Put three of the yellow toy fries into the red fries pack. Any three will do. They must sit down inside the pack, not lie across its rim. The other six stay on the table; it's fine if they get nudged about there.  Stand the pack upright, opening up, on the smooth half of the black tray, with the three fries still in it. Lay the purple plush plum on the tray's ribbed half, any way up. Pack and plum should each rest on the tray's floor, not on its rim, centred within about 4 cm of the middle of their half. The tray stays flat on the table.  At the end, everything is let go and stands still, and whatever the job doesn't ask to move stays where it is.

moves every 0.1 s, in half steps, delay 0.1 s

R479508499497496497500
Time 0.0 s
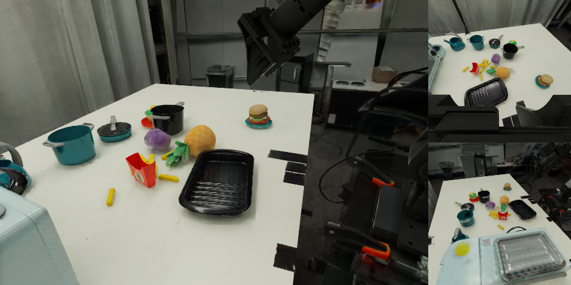C528 R521531382442568544559499581075

R459516496496492493500
R417536493493490490500
R383562488487488485500
R358584487487492485500
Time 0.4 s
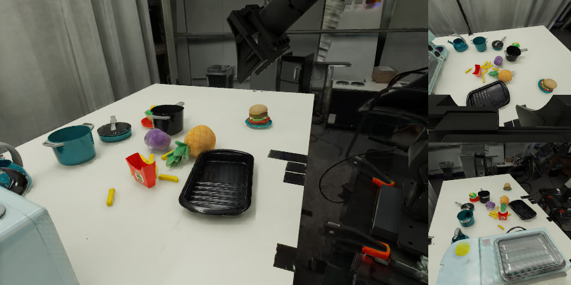C528 R514531381440569540555499584075

R350586490490500487500
R346582491494508494493
R343578494497514500493
R344582495499520504494
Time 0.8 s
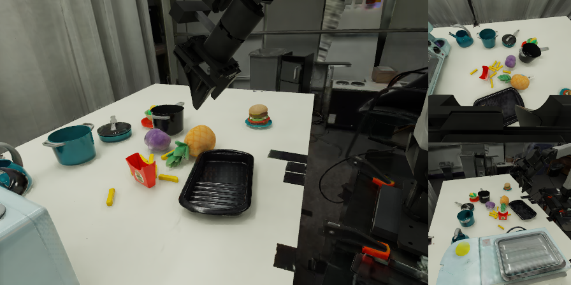C528 R490543378443575534551500586067

R346588497500522506500
R357596497500522506494
R368602497500520506500
R398600501499516501495
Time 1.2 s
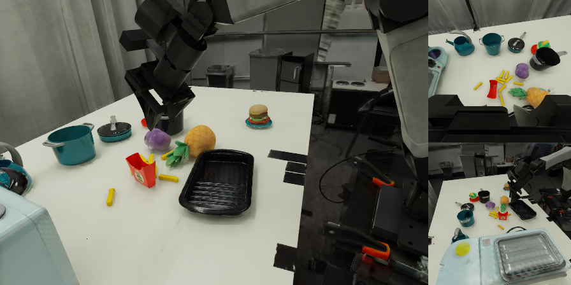C528 R465554377443573538556502583060

R422598502499512499500
R455584503499510496500
R476574502499506493500
R489558497499504493500
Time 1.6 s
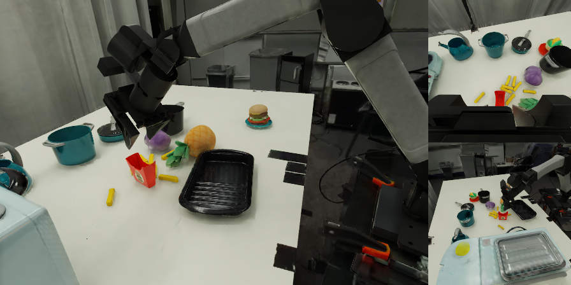C528 R453564378443572540560503580057

R493546496499504493500
R497542494499502493500
R499542493499502493500
R500546492497502492500
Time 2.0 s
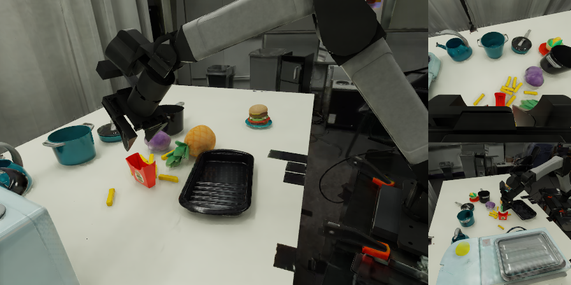C528 R452566378443571541561503579057

R503546491497502492500
R503542491497502492500
R504528493499500493500
R504512496
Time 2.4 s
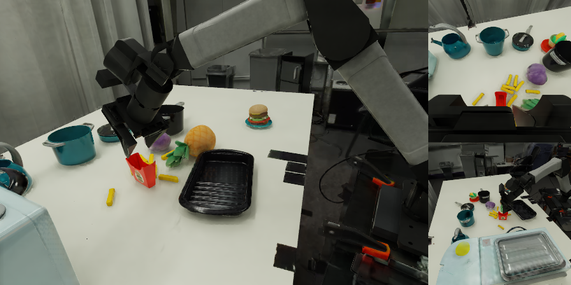C528 R452570377445573541561502579057

R503502500
R504500501
R504500501
R504500501
R504500501
R504500501
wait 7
R499516504500502497500
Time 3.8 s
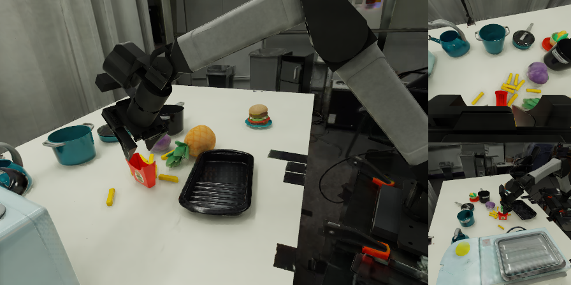C528 R452571377446574540561501579057

R494534509499502496500
R493550510499502493500
R493566510497502492500
R497564506499502490500
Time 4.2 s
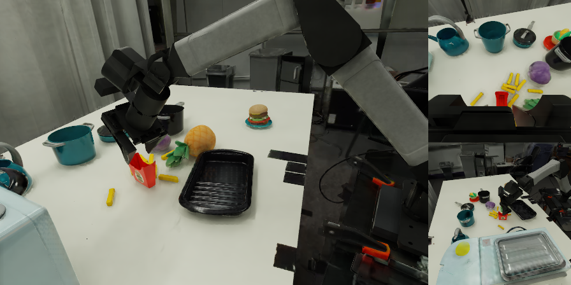C528 R451575377447575540561501579057

R499554504497502492500
R499536504
R497524506
R497514506
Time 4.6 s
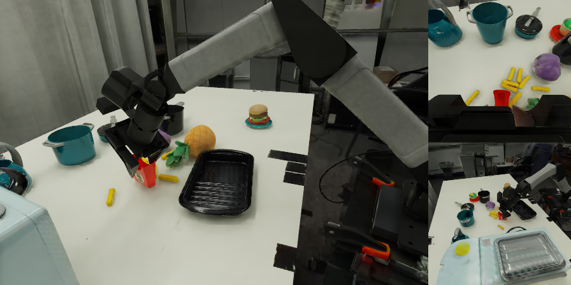C528 R452583377452578539561498579057

R497512506
R497512506500502500464
R497512506500502500464
R497512506500502500477
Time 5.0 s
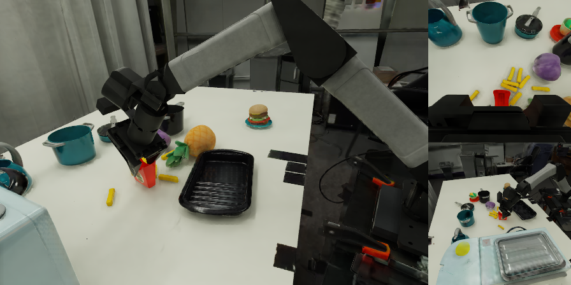C528 R452583377452578539561498579038

R496512504500500500491
R497510503500500500492
R497510503500500500492
R496488504501500504490
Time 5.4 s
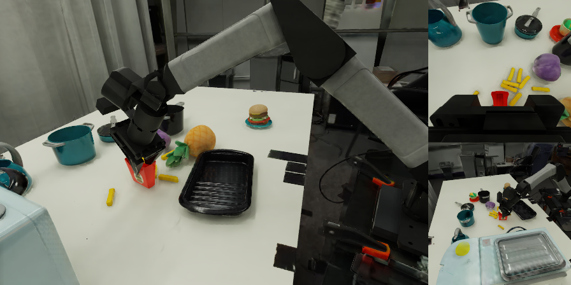C528 R451583377452578539561498579030

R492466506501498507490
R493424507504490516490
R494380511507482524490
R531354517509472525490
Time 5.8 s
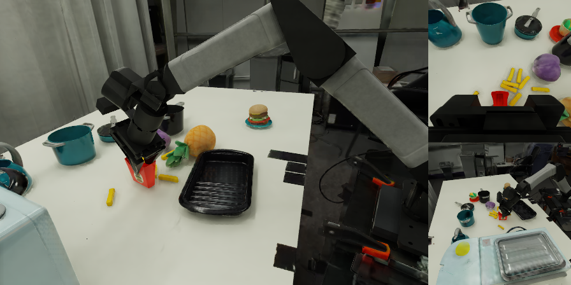C528 R452583378451578539561498579030

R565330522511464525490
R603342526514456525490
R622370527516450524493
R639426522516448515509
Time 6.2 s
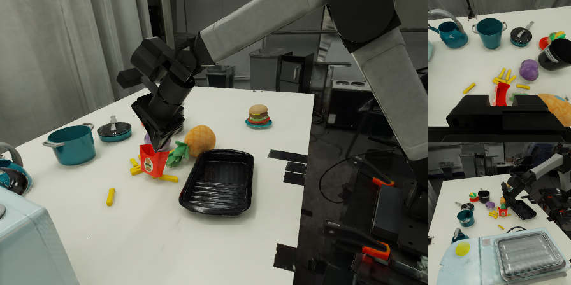C528 R462571382445576535553499585012

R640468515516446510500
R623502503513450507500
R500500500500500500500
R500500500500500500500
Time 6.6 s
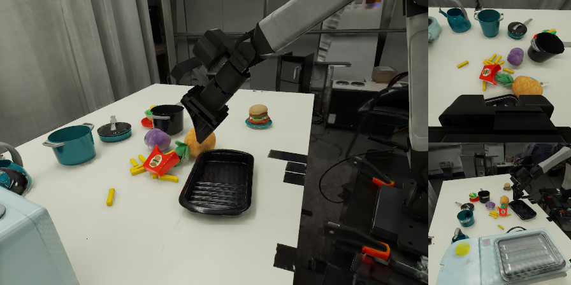C528 R490570388441576527539498592020

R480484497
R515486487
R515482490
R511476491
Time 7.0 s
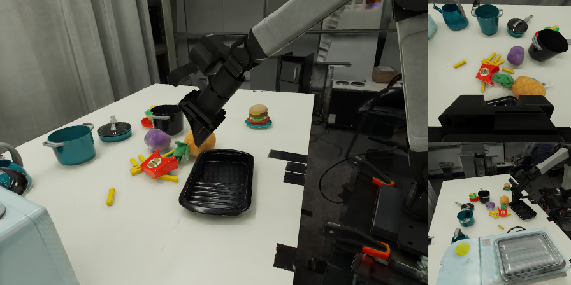C528 R487572389442577527539498592020

R511476491
R508474491
R501472496503498506500
R499480499
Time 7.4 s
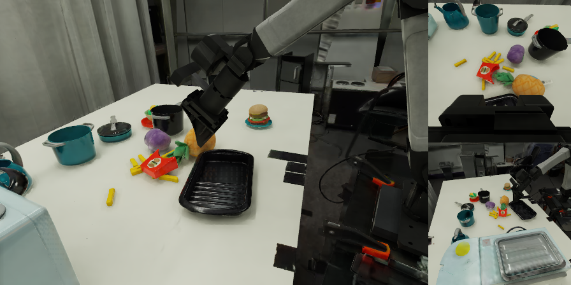C528 R489571388441576527539498592020

R500494497
R500504497
R500506497
R501506499
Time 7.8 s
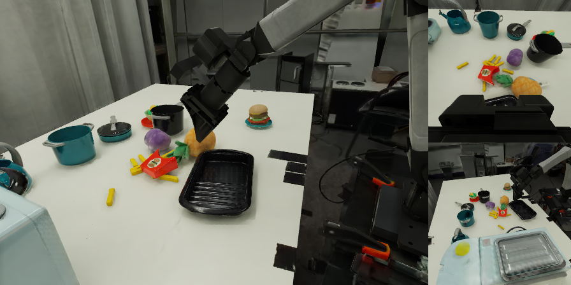C528 R488569388440575527539498592020

R489506500493500501500
R475508503487504504500
R458510506472512512500
R442512510458520517500
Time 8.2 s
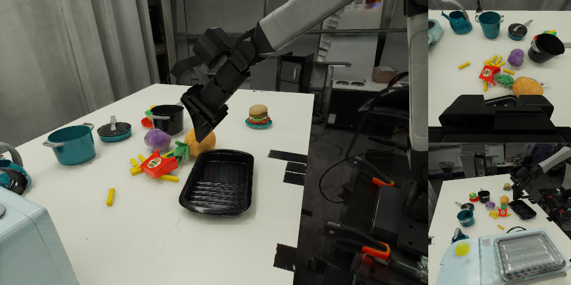C528 R487568387438574525539500592020

R435516509441528520500
R438520503429532520500
R441522495427532517507
R443526489427528515507
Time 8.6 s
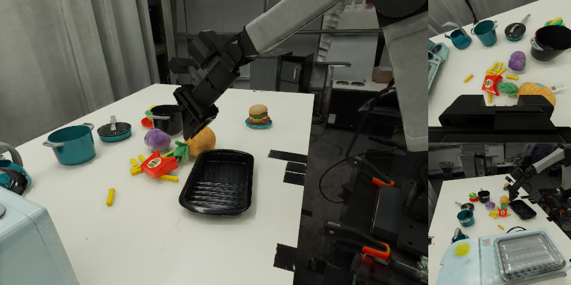C528 R479569391433572516548526584022

R450528485434524510507
R453532485441520506500
R463532486453514502500
R467532487466510500500
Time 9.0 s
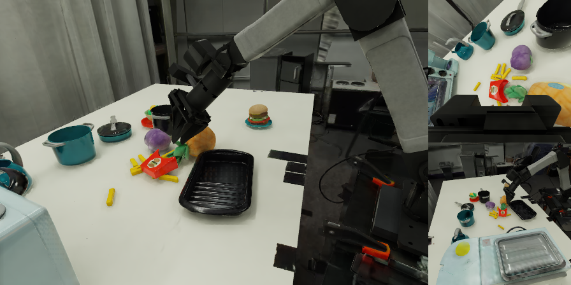C528 R473572390429570505553548570030

R479524490477506497500
R484520496484506496500
R487514499489504497500
R489514500491504497500
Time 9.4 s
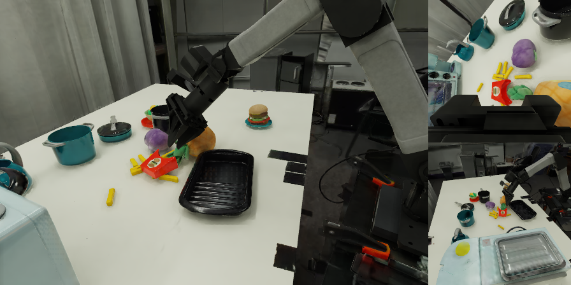C528 R470574388428570499554556562030

R490518499491504497500
R492518500493504496500
R493518499493502496500
R496512499494502497500
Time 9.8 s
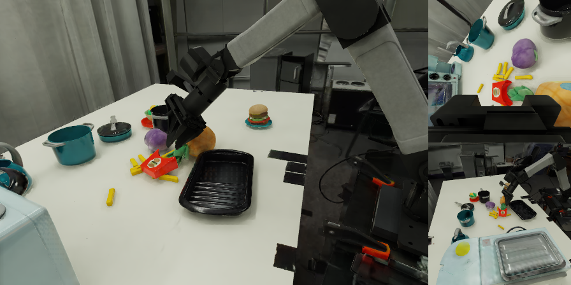C528 R469575389429570498555557561030

R497504497
hold
hold
hold
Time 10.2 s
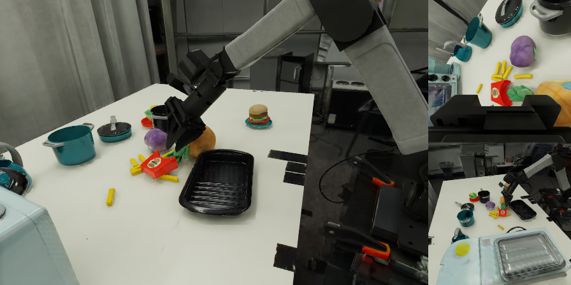C528 R469576388429571498556558559030

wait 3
R492508500500498500500
R482516499
R473524496500496500500
R472528492501494499500
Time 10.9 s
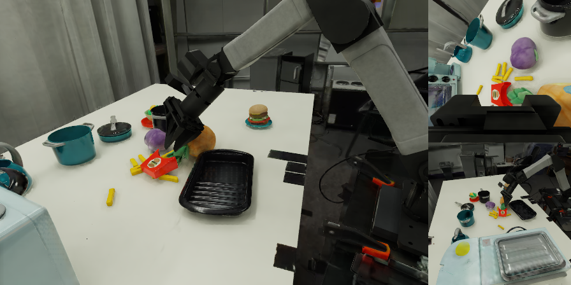C528 R467577389429571498556558559030

R470526487501494499500
R467522485500492500500
R472518486501494501500
R476518487
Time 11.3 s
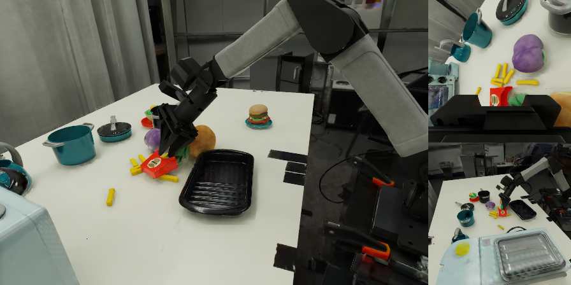C528 R463581389430571496555558560030

R482518487501496499500
R482514490
R484506493
R491504494
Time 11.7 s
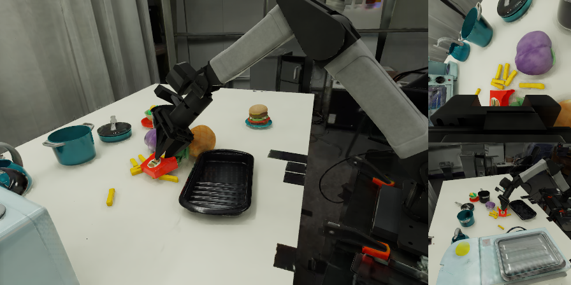C528 R461583388430571495554558560030

R494504494
R496506493
R496506493501498499470
R496506493501498499470
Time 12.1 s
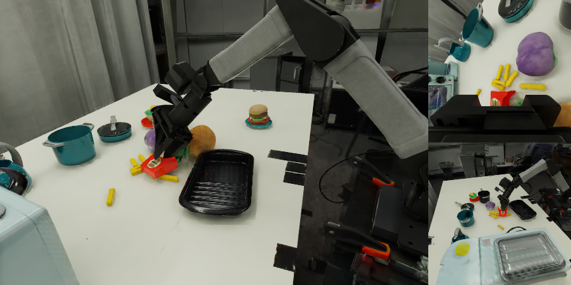C528 R460583388430571495554558561030

R497506494501498499483
R503512497503500497494
R500498494504498499495
R493480487506496503495
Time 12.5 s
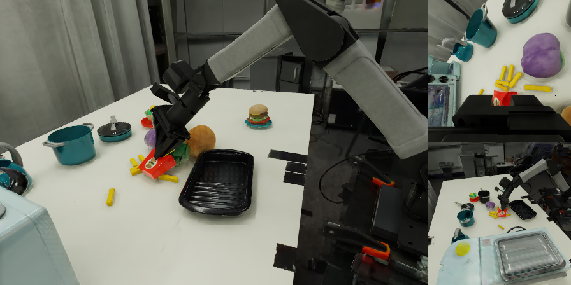C528 R459581387428570494552559561005

R486456483509496508495
R480432483511494511495
R483422489513496513496
R486412500513498515496
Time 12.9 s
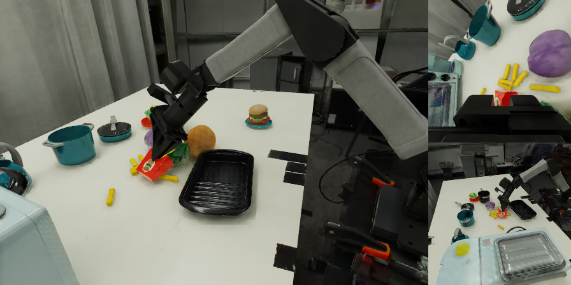C528 R457581384428569492550560563003

R490416510513500515500
R494422514511502514500
R494424514511500514500
R496426513510500513500
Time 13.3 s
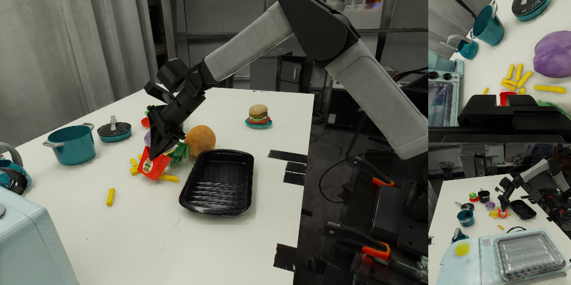C528 R456579383428569492550559564000

R494426511510500513500
R494426511510500513500
R493430513510500513500
R494446511509500511500
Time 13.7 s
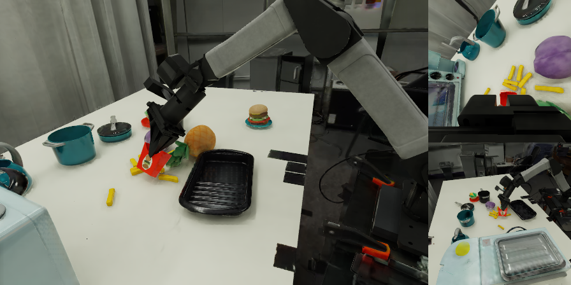C528 R456575383426567493548559565000

R496472507504500507500
R499496504
R499508501
R499510501
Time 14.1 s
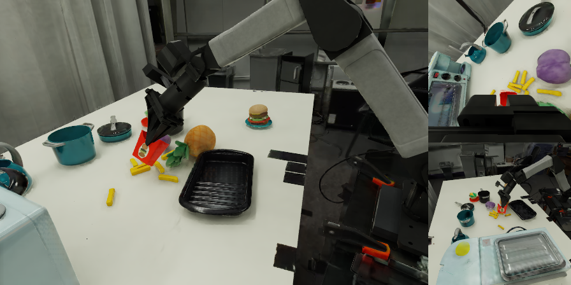C528 R455569383424565495546559566000

R497508500
R499508501
R497508500
R499508501
R497508500
R497508500
R497508500
R499508501
R500508500
R500510500
R500510500
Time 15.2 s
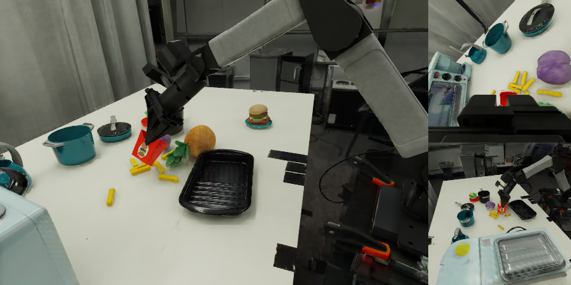C528 R455569384423564495545559567000

R501510499
R501510499
R501508499
R501506499
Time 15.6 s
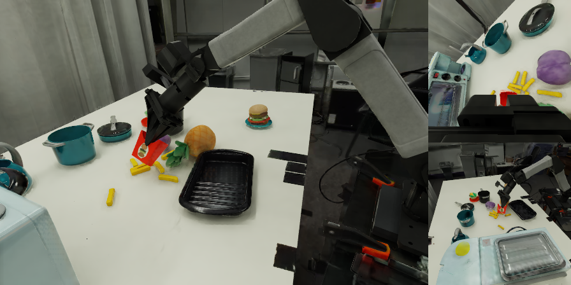C528 R455569384423564495545559567000

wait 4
R501476499504500501500
R501454499509500506500
R527430487518502504500
R554406477528502503500
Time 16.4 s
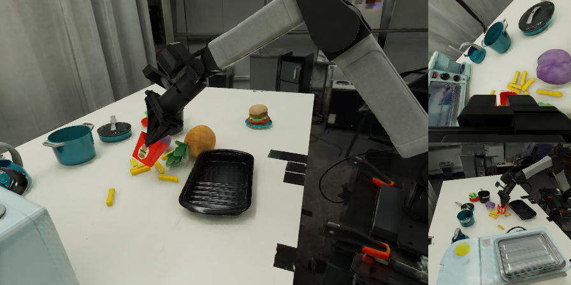C528 R455570384424565495546559567000

R606404472544506493500
R636410471556506485500
R657452483565508471500
R668500500568510460500
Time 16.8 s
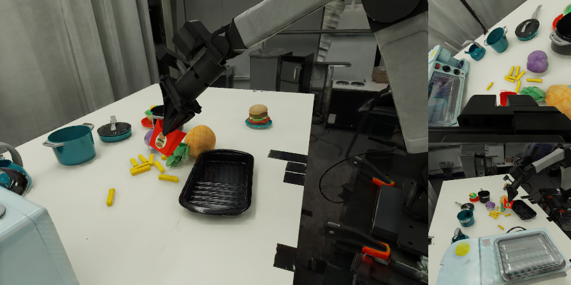C528 R470559380426567508549545575000

R661552519559510449500
R654582529551510440500
R619588527538506442500
R596586516529502445500
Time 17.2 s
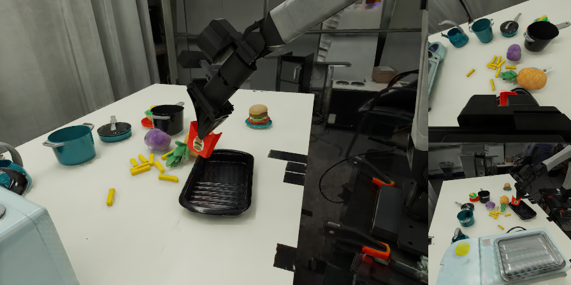C528 R491566381442576529557513581000

R568574505519498455500
R554582494511496457500
R548576488503496463500
R544560487501498470500
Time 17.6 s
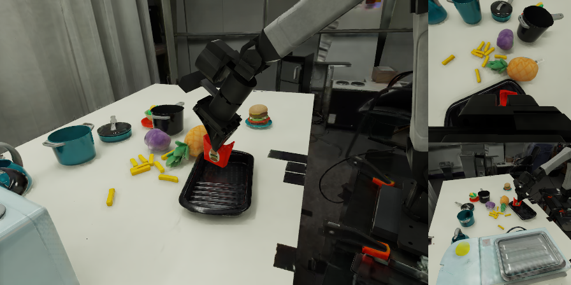C528 R498576384455582535557496582000

R538534487501500479500
R534520488501500484500
R531516486500498486500
R531516486500498486500
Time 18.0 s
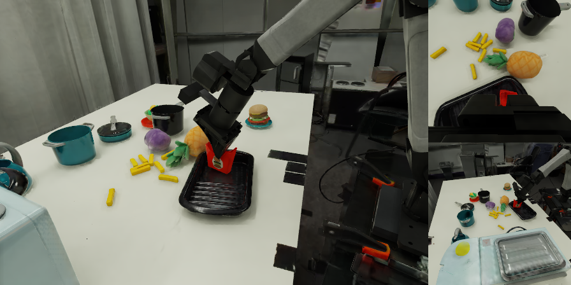C528 R499580384459584536557493582000

R531516486500498486500
R531516486500500486500
R527514487499500487500
R521508490499500490500
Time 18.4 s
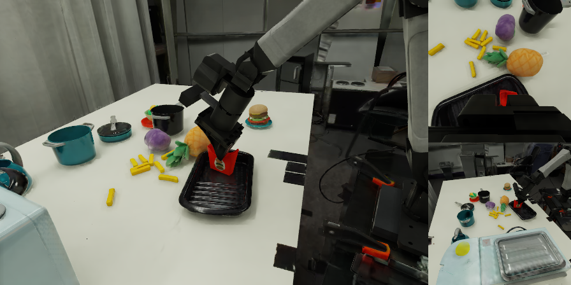C528 R500581383461585536556491582000

R520508491497500492500
R518508493497500492500
R517506491497500494500
R516506493497500494500
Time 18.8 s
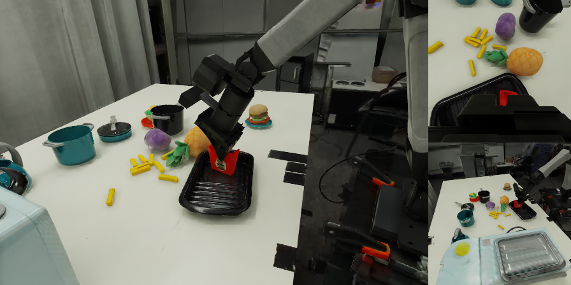C528 R501581383462585536556490582000

R514506494
R510504496
R507504496
R506502497
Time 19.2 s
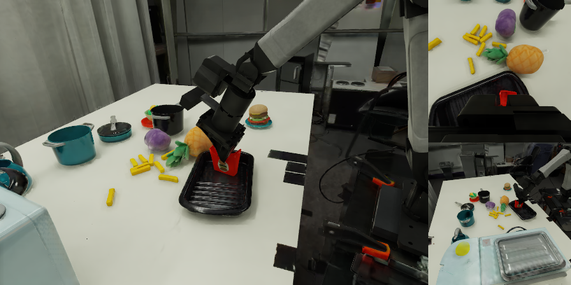C528 R502582382464586536556489582000

R506502497
R503502497
hold
hold
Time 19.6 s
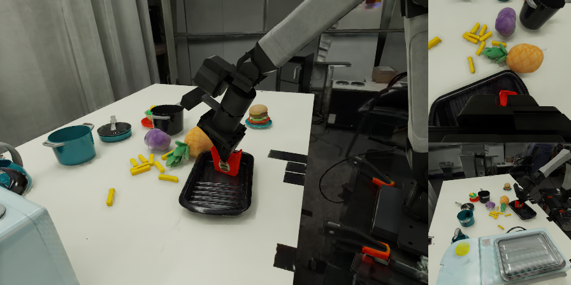C528 R503582382464586536556489582000

hold
R500502500499500501514
R501502499497500500514
R500502500497500500513
R479488510503500508500
R459462519509500520500
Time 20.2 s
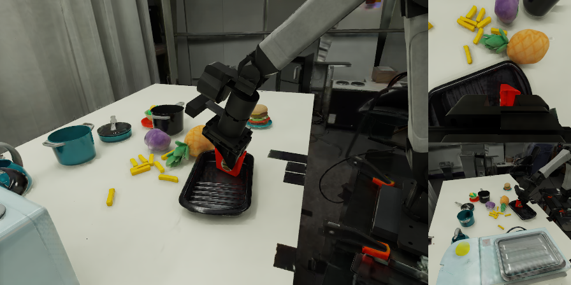C528 R508584380471590533555488583014

R455444523511500525500
R449408526516502535500
R442372530522502544500
R435350529524500549500
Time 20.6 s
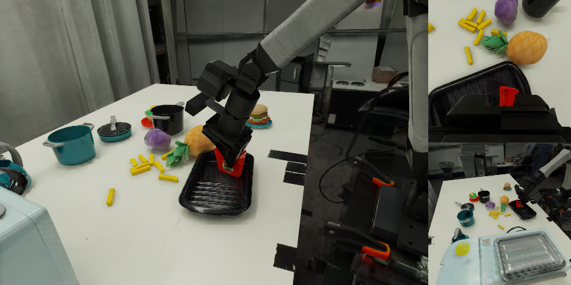C528 R508584380470589533555488583014

R434350527524500549500
R407382515522502544500
R378408501520504539500
R339438481520512539508
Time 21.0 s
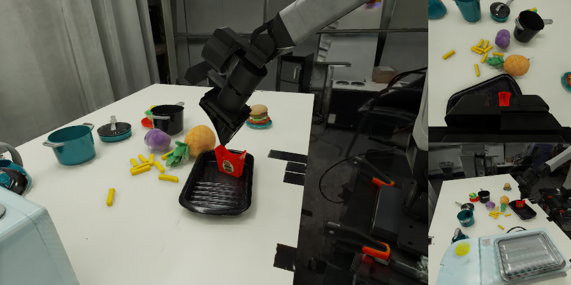C528 R501567381456581540556490582014

R317470472520524539508
R312502469519542544508
R313510470519554549500
R312508474520564562506
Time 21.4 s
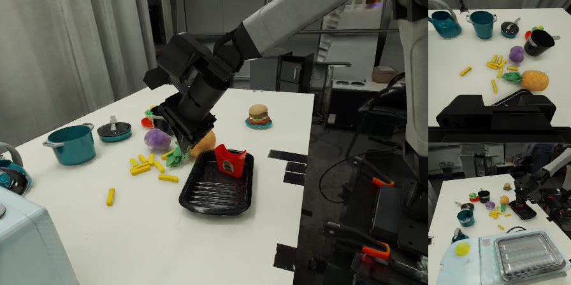C528 R479570372452574547561490578024

R306500477520568573500
R316498479518564579507
R324500479515558579500
R354500485512546571500
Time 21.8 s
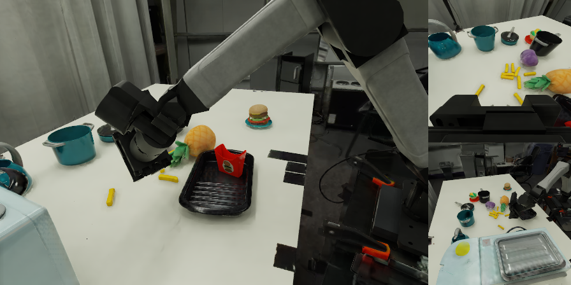C528 R454580364453559565580498560032

R374498488509536562500
R409492495507524547500
R429488500504516538500
R449476500503510531500
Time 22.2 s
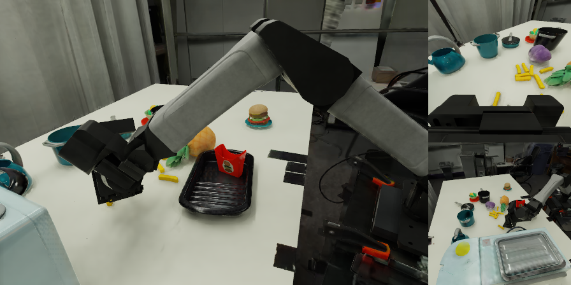C528 R440587361453548574587509549034

R456470502502508527500
R460466500502506524500
R462466499502506524500
R466472497502504521500
